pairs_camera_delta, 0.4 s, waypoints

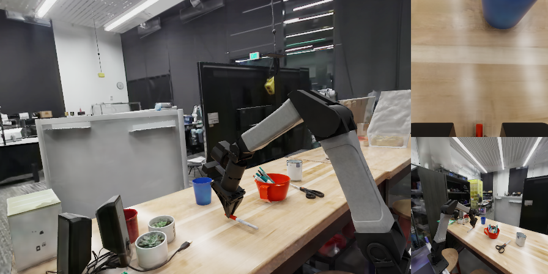R 82 260 761, -24 85 47, 76 -13 63, 10. Camera 381, -7 -99 -12

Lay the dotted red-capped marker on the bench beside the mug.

position x=-1 y=+8 z=+1 rotation rx=+0.3 ry=+0.0 rz=+0.7 grip=-10
